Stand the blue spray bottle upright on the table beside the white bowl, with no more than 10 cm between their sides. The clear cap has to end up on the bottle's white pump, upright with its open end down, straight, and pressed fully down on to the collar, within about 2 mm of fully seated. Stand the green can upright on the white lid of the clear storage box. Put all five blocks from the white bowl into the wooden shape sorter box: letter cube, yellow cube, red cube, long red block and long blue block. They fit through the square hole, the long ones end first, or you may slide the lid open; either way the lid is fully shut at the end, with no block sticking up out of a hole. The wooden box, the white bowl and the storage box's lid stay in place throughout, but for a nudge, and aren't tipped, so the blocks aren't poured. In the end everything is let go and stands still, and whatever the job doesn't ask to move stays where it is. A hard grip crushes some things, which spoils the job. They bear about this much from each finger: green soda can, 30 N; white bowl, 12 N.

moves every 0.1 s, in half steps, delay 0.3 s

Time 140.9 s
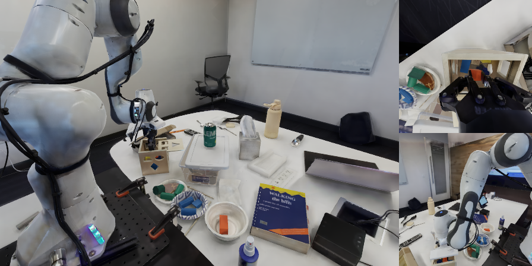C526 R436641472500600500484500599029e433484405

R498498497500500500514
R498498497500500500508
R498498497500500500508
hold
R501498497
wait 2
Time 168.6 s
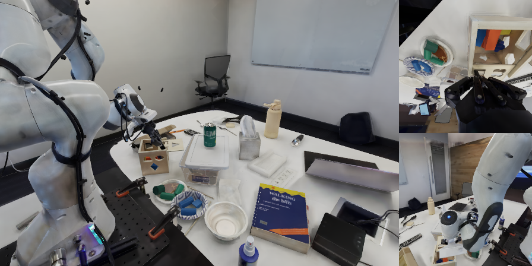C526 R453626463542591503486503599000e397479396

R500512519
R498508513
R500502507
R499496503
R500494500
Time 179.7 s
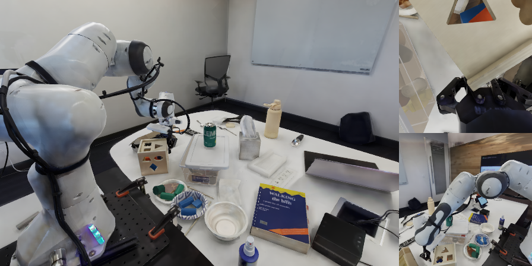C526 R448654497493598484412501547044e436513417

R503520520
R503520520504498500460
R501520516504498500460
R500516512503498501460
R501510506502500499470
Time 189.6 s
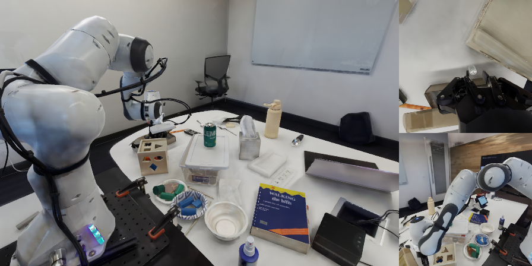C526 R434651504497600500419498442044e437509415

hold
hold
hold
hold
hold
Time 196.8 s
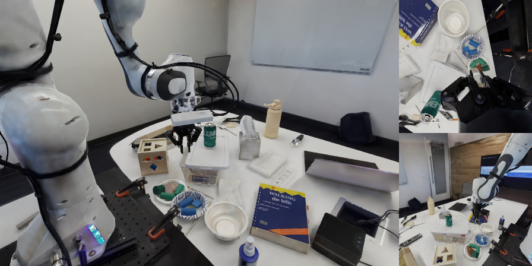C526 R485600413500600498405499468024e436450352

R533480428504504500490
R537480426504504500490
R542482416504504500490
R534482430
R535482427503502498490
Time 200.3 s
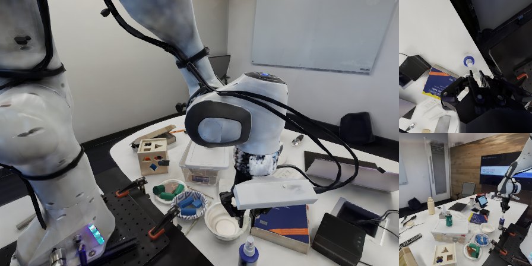C526 R527603333500600498400499491024e449452339

R516500488
R512498493
R511496495
R511496495
R511496495
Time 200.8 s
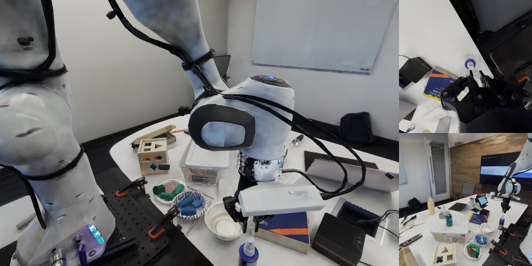C526 R528604330499600498400499491024e451453339

R510496496
R504498500
R502500503
R499500506
R499500506
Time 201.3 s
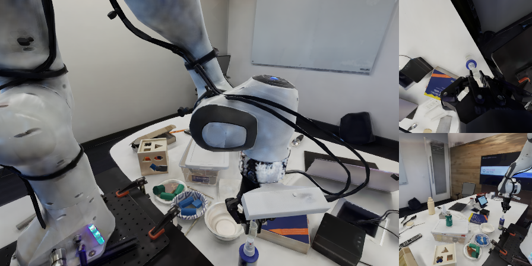C526 R530603329500600499400500491024e452453339

hold
hold
hold
hold
R498512501
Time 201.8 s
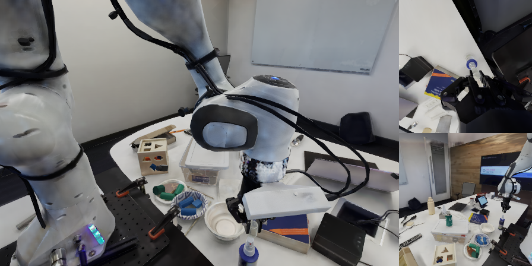C526 R530603330500600499400500490024e452453339

R498526504
R499534503
R503538501
R505538497
R507538496
R507538496
R506538494
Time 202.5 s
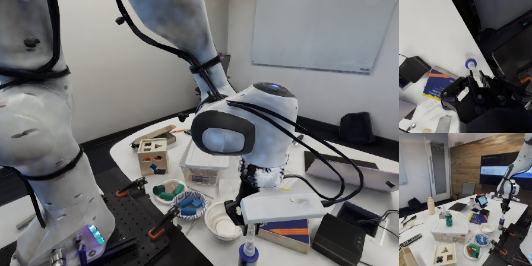C526 R529607331499600500400499491024e455455341

R506526494
R506524494
R502524496
R499526498
R501526497
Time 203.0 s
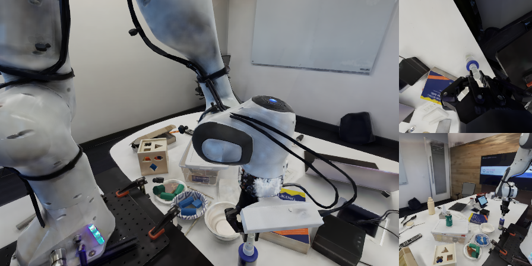C526 R530613331499600500400499491024e461457343

R501526497
R501528497
R501522497
R501518497
R500514496
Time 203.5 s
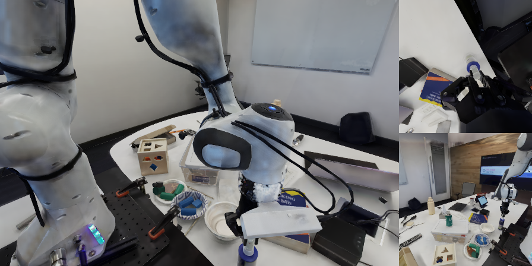C526 R530616331499600500400499491024e464459343

R498514497
R498514497
R498514497
R498514497
R498514497
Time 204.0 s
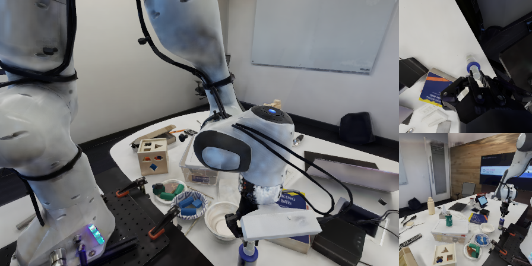C526 R530617331500600501400500491024e465460343

R498514497
R498514497
R498514497
R498514497
R498514497
R498514497
R497514495499500498532
R497514495499500498532
R497514495497500499532
R501510494497498499523
R503504498499498498514
R506498499
R504494500
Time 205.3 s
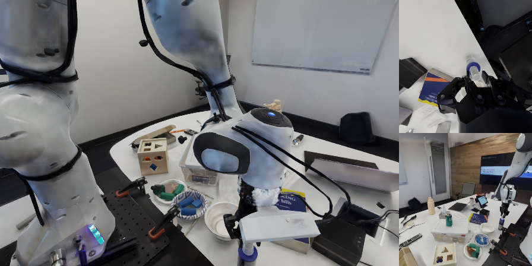C526 R529618330499600501400499491047e466460343

R502494499
R500494500
R500496500
R498496501
R498496501
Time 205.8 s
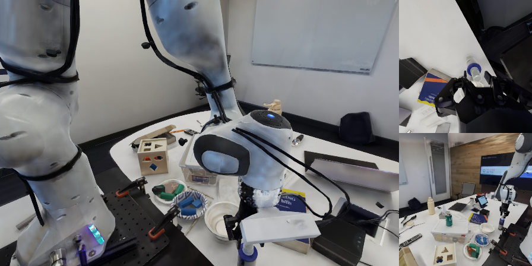C526 R530619330500600500400500490056e466460344

R498496501
R499448503
R499400503
R495358503500500500532
R488330507501502502532
R477368509501504502529
R470418509501504502519
R468466505499504503509
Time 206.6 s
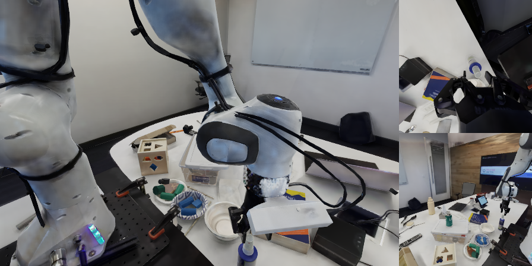C526 R533608329501600500401501489064e459457342

R470496504497502507500
R475508501497502507500
R481508500496502505500
R487504498
R493500497
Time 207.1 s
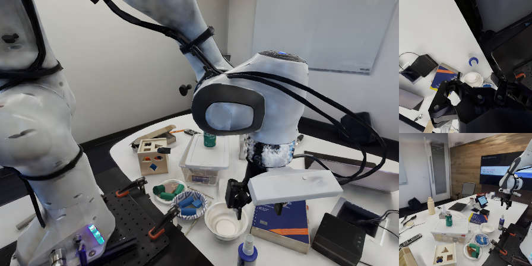C526 R532594330502600502401502490088e444451335

hold
hold
hold
hold
hold
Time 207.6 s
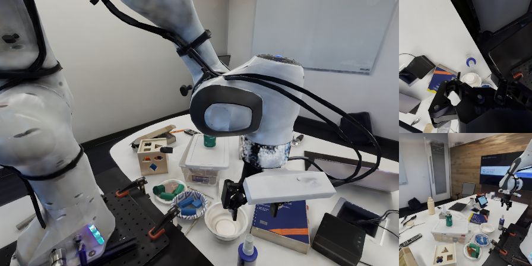C526 R530595330500600500400500491088e444451336

hold
hold
hold
hold
hold
hold
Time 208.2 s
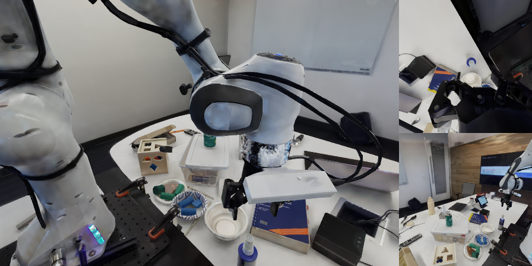C526 R530595330500600500400500491088e444451335

hold
hold
hold
hold
hold
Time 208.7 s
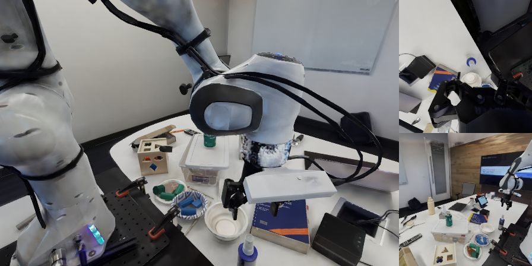C526 R530595330500600500400500491088e444451335

hold
hold
hold
hold
hold
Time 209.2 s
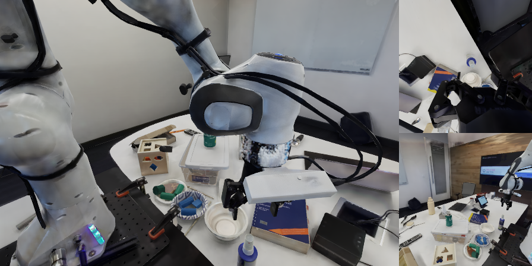C526 R530595330500600500400500491088e444451335

done
